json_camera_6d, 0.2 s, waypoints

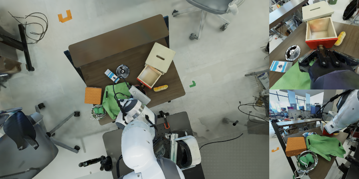R 49 -21 1080, 35 -62 71, 79 60 13, 23. Camera 1126, 0 -6 -100
{"arm": {"position": [0.049, -0.021, 1.080], "rotation": [0.504, -0.513, -0.695, 0.790, 0.598, 0.132], "gripper": 0.023}}

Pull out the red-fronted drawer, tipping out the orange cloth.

{"arm": {"position": [0.051, -0.024, 1.080], "rotation": [0.486, -0.525, -0.699, 0.811, 0.569, 0.136], "gripper": 0.000}}
